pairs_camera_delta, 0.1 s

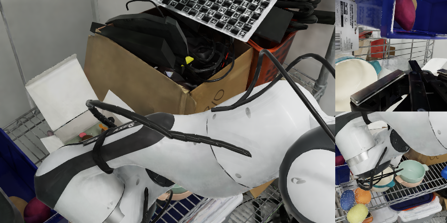R -186 140 1028, -52 18 83, -58 -79 -20, 0. Camera 1030, 0 -65 -76

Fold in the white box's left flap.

position x=-14 y=+1 z=+19 rotation rx=+0.1 ry=+0.0 rz=+0.1 grip=+1
